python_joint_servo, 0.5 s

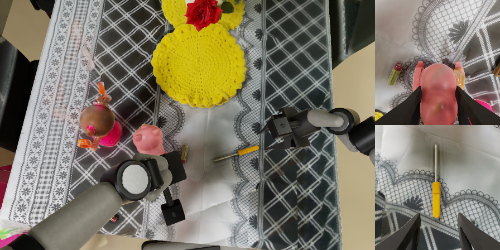R joints -26 46 -30 -86 2 -5 -78, 509 -167 71, -12 63 -77, 98 18 -1, 42. L joints -71 41 -89 -95 -37 -19 -54, 453 114 86, 12 3 -99, -23 97 0, 37. Torso joints 616. Base. Camera 359 96 804, 28 -8 -96, -11 -99 5
right.servo_j([-0.456, 0.810, -0.527, -1.503, 0.032, -0.093, -1.356])
right.gripper.move(0.042)
left.servo_j([-1.232, 0.714, -1.550, -1.653, -0.654, -0.327, -0.937])
left.gripper.move(0.037)
torso.move(0.616)
base.move(0.000, 0.000, 0.000)

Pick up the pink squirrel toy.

left.servo_j([-1.229, 0.713, -1.549, -1.647, -0.658, -0.327, -0.934])
left.gripper.move(0.060)
